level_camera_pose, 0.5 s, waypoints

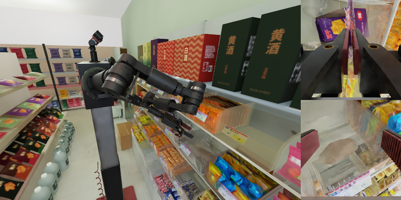R 269 478 677, 86 49 -13, -15 0 -99, 79. L -33 513 1225, 68 56 46, -48 82 -29, 4. Camera 700, 0 34 94, 100 0 0
R567620419586549487485500401079 L492628556568556546452582471004

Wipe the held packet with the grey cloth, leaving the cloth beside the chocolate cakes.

R567620419586549487485500401080 L498625555559564549445576466000
